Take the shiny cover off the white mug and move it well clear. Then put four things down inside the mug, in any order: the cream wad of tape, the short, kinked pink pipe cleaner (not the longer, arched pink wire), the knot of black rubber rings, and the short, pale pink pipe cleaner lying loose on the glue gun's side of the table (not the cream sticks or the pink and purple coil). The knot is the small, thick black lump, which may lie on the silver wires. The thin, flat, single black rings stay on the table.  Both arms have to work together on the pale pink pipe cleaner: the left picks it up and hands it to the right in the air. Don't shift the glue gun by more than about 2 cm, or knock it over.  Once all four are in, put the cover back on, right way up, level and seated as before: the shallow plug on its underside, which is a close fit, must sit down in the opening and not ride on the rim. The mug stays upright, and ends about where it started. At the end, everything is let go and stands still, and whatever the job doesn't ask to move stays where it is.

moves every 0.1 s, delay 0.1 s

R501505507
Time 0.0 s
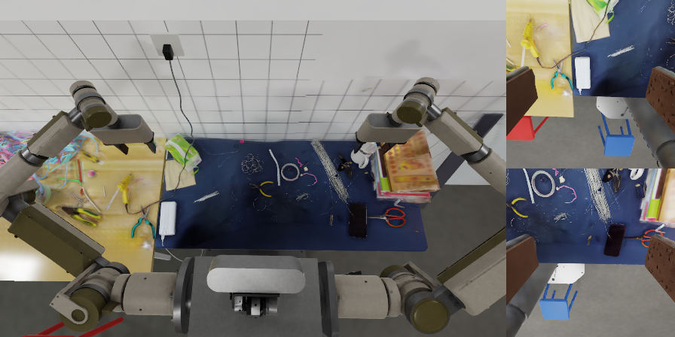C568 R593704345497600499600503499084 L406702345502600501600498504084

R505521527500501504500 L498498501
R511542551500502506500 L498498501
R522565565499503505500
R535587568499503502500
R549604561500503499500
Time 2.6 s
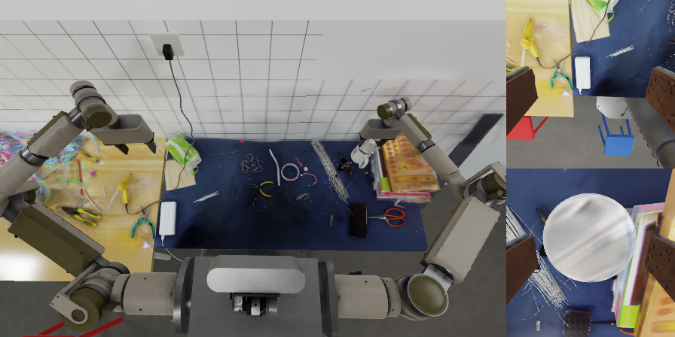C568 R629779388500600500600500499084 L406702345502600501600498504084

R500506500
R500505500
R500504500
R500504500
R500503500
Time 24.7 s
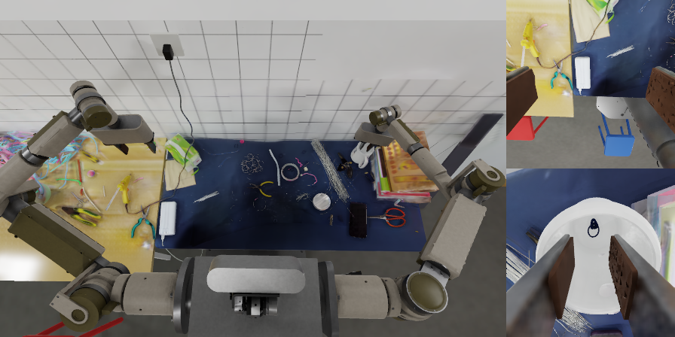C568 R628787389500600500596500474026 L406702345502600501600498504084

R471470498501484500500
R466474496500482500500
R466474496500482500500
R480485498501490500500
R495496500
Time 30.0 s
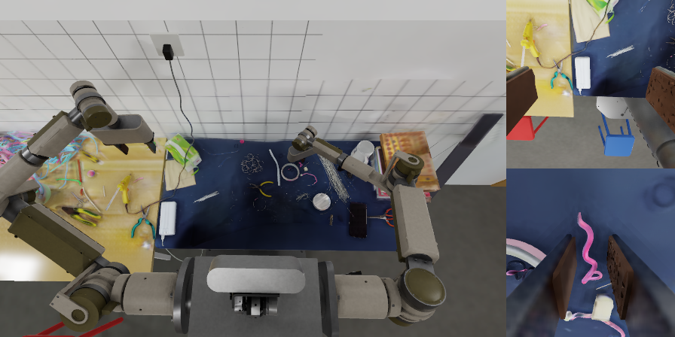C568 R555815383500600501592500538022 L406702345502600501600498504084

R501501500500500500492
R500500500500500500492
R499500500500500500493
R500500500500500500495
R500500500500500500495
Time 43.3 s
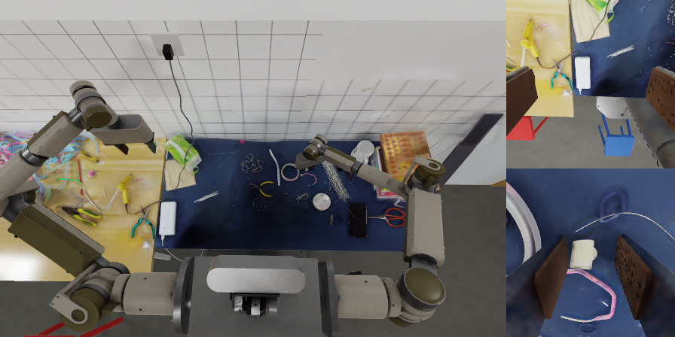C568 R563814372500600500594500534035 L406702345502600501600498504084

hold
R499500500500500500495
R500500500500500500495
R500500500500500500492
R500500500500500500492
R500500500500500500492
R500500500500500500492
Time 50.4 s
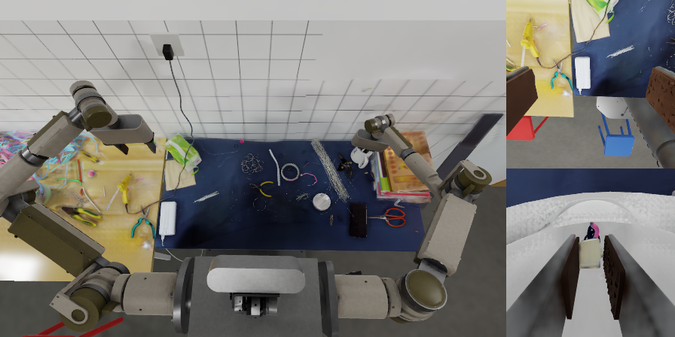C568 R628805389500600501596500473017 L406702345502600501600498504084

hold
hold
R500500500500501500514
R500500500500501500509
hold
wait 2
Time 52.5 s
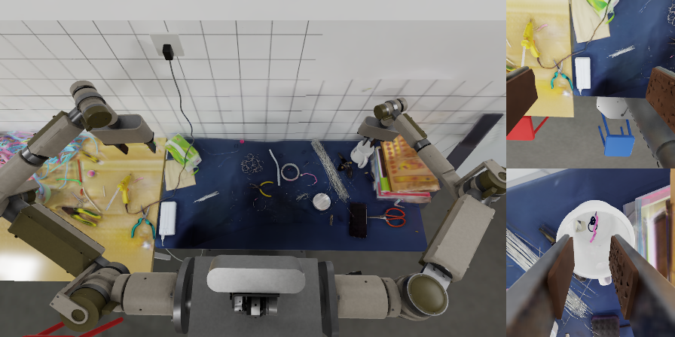C568 R628781390500600501596500473026 L406703346502600501600498503084

L499515511500506498500
L497520514500508498500
L496525517500510497500
L495530519500510496500
L493535521500512496500
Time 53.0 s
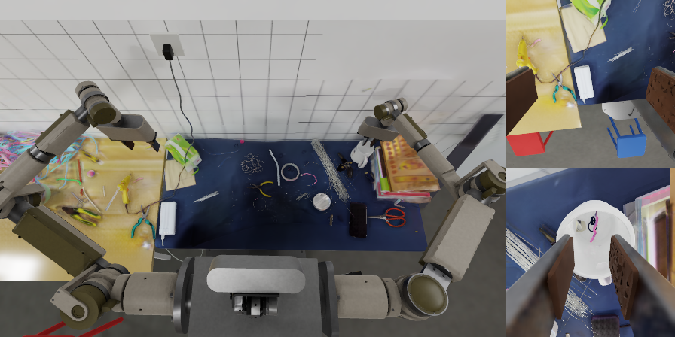C568 R628781390500600501596500473026 L405714354508600501599492486084

L491539521500513497500
L489544521501514498500
L486548519501515498500
L483552518501515498500
L480555516502516499500
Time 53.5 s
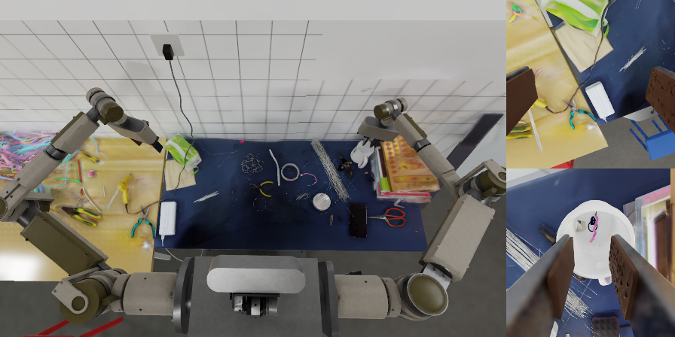C568 R628781390500600501596500473026 L399738366513599500590488458084

L477558513502517500500
L475559510502516501500
L473560506502517502500
L471559501501517502500
L470558498501517502500
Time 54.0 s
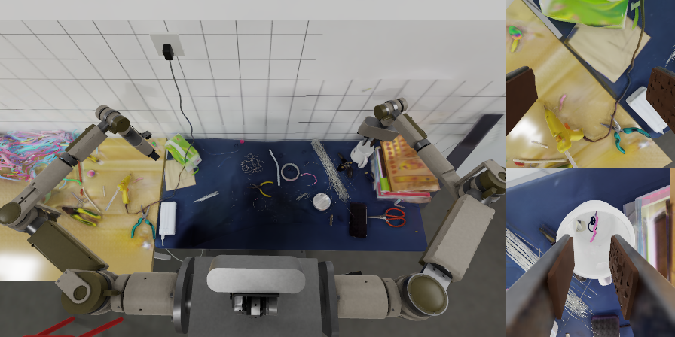C568 R628781390500600501596500473026 L386769372512599501571492430084

L468557495501517503500
L469554492501516504500
L470551489501516504500
L471547487500516504500
L473542486499514504500
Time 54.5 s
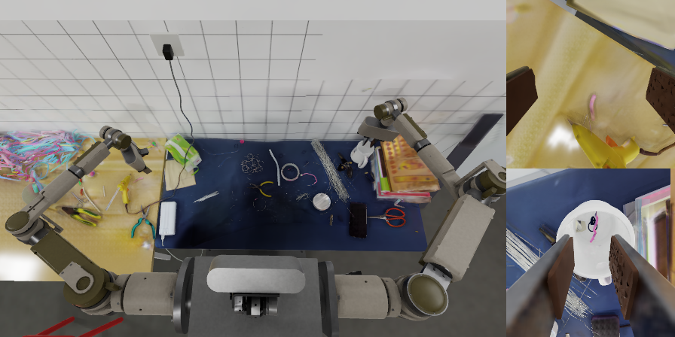C568 R628781390500600501596500473026 L370796368506600501545498411084

L477535486499512503500
L479530487499511503500
L483524489500508503500
L488517492500506502500
L493509495499504501500
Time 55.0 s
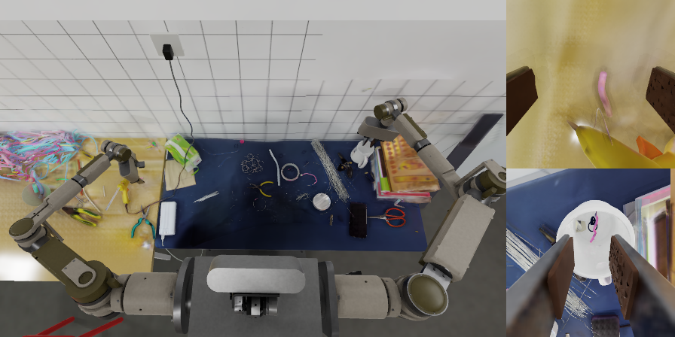C568 R628781390500600501596500473026 L360811363501600500527500404084

L498504498
hold
hold
hold
hold
L500501499500500500460
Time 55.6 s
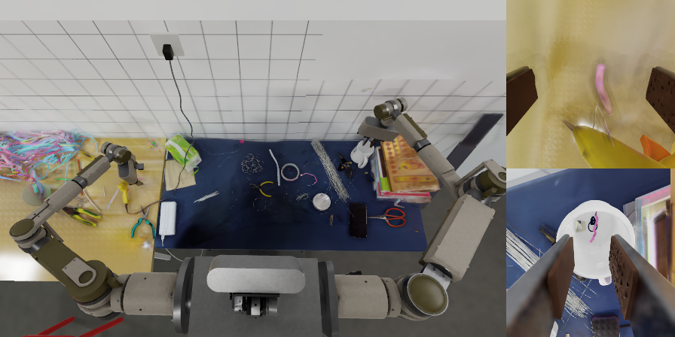C568 R628781390500600501596500473026 L359811362500600499526499404084

L500502499500500500460
L500502499500500500460
L501502499500500500475
L501502499500500500491
L500502498
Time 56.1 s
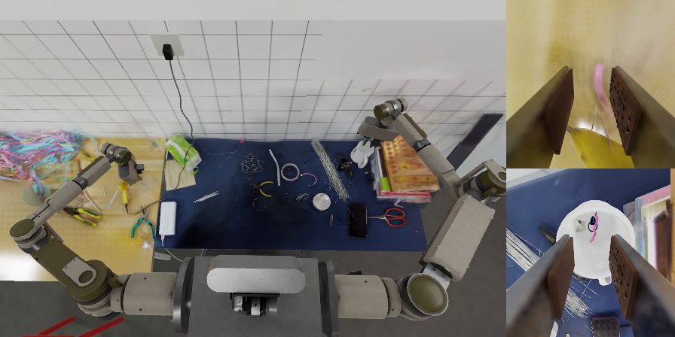C568 R628781390500600501596500473026 L359812362500600499526499404026

L501502498
L501502499
L500502499500501500500
L500502498
L501502498
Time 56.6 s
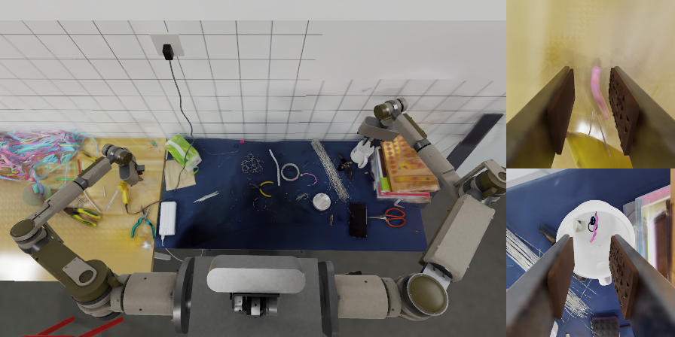C568 R628781390500600501596500473026 L359813361500600499526499403025

L501502499
L501502499
hold
L500502499
L500503500
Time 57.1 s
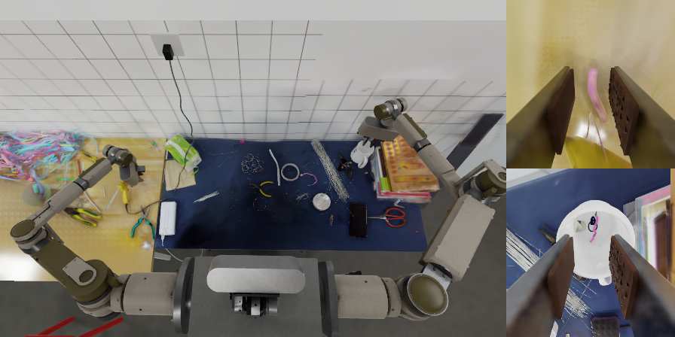C568 R628781390500600501596500473026 L359814361500600499525499403025

L500503500
L500502500
L500502500
L500503500
L500503500
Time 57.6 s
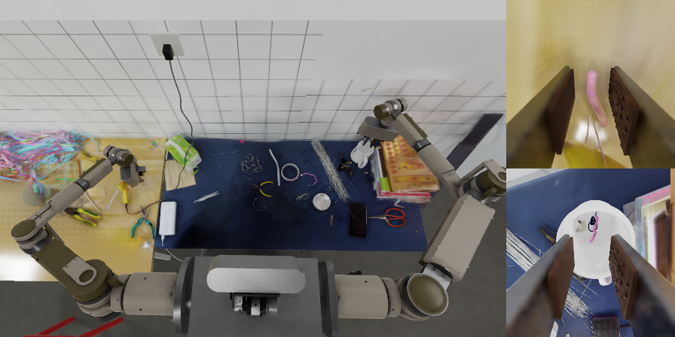C568 R628781390500600501596500473026 L359816361500600499525499403025

L500502499
L500502499
L500500500
L500500500
L500500499
L500498499
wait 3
L500500500500500500495
L500499500500500500495
L500499500500500500492
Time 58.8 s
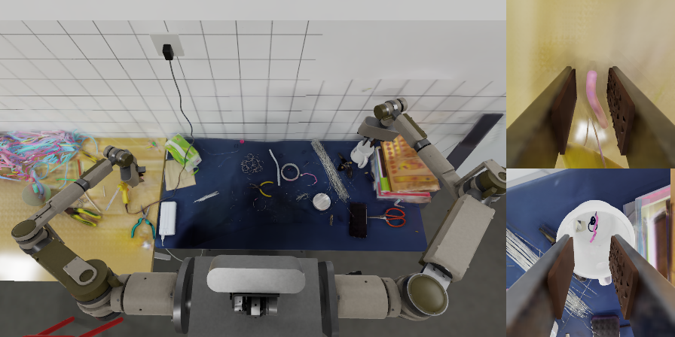C568 R628781390500600501596500473026 L359816360500600499525499403021

L500500500500500500492
L500500500500500500492
L500500500500500500493
L500500500500500500495
L500500500500500500495
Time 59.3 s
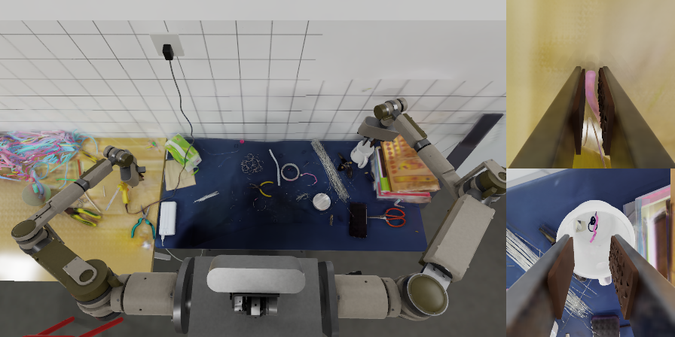C568 R628781390500600501596500473026 L359816360500600499525499403006

L500500500500500500495
hold
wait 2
L502494501500500500506
L505489501
L518483500500492498500
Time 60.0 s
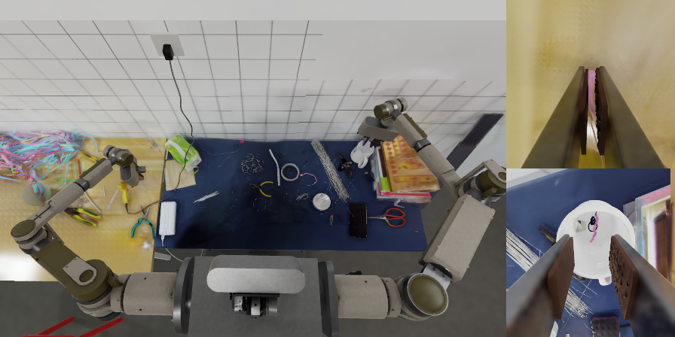C568 R628781390500600501596500473026 L360814361500600499525499403004

L529478498500484495500
L532477497500483494500
L532477497499483494500
L532477497499483495500
L531477497499483495500
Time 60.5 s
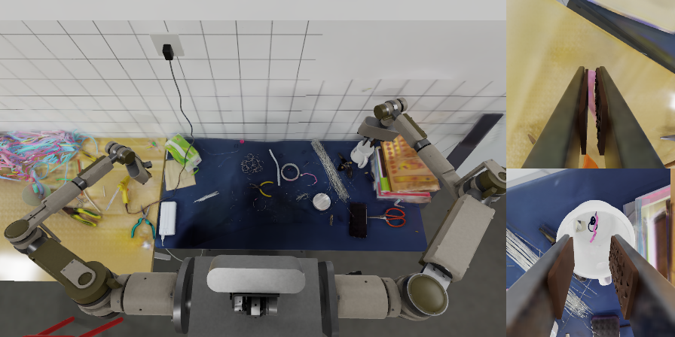C568 R628781390500600501596500473026 L375803359509600499552495415004

L533476497498483494500
L532477498497484495500
L533477498497484495500
L533477497497483494500
L532477497497483495500
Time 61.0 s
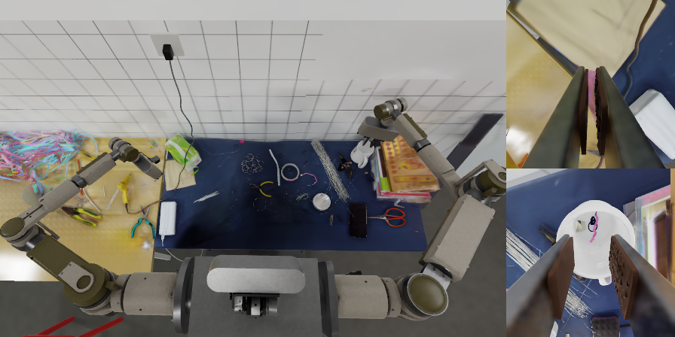C568 R628781390500600501596500473026 L394789357521598499578483440004

L532477497497484495500
L519486499498491497500
L503497500
hold
hold
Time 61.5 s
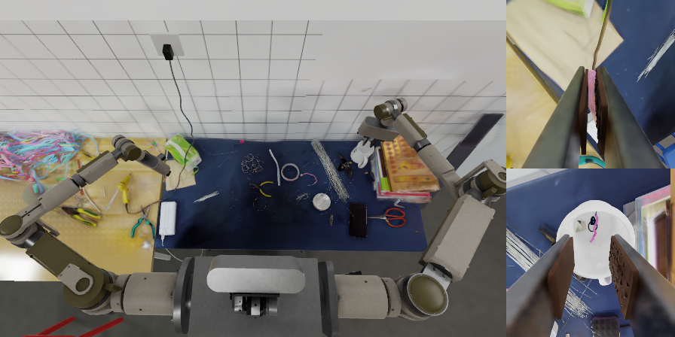C568 R628781390500600501596500473026 L403783355525597499585477453004

hold
R483492505502499503500
R439470516506497510500
R387440520511495518500
R344410508512492525500
R404440498507494516500
R400433479505492516500
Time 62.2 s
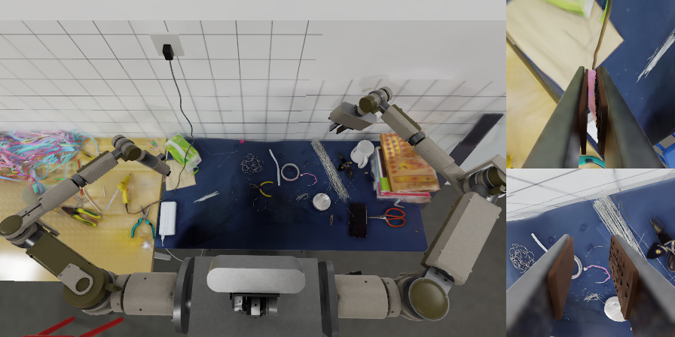C568 R576753395470594514593532484026 L403783355525597499585477453004

R356404448503490524500
R408437459502492514500
R424444445500491511500
R407434416496490515500
R421444411496489512500
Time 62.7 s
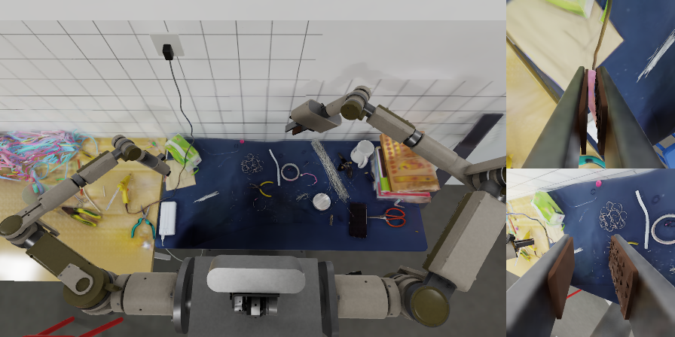C568 R520716364440580506580561497026 L403783355525597499585477453004

R458469444497493506500
R486489479
R498498496
hold
hold
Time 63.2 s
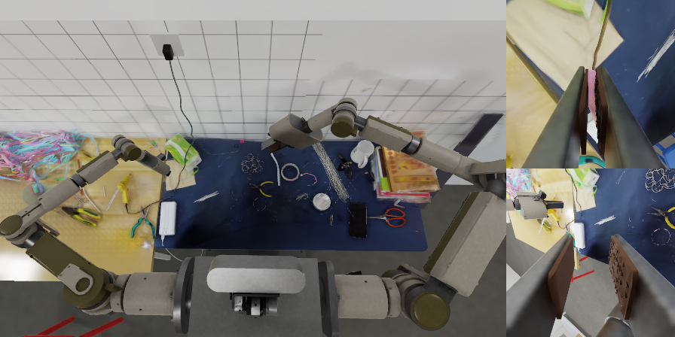C568 R509708350436577500577564500026 L403783355525597499585477453004

hold
L514492499498493497500
L527483499496485495500
L531480499495484495500
L530481499495484495500
L531480499495484494500
L531480498495484494500
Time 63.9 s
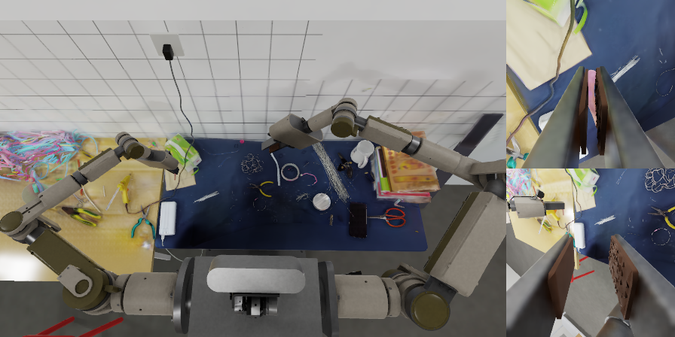C568 R509708350436577500577564500026 L418774355534594499593466484004

L530481499494484495500
L531480499493484495500
L531480499493485495500
L531480498493485494500
L532480498493484494500
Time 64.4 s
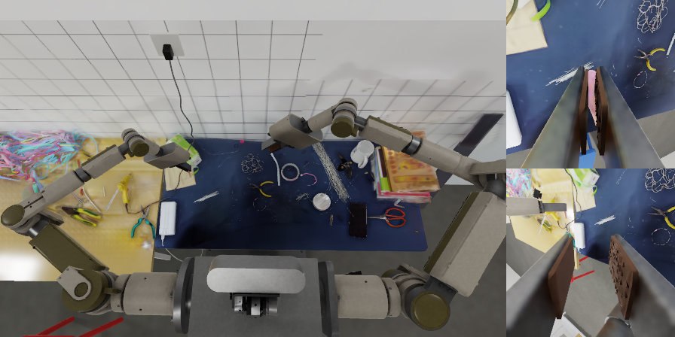C568 R509708350436577500577564500026 L434763354544590499588457518004

L530481498492485495500
L531480498492486495500
L531480499492485495500
L531480498491485495500
L531481498491486494500
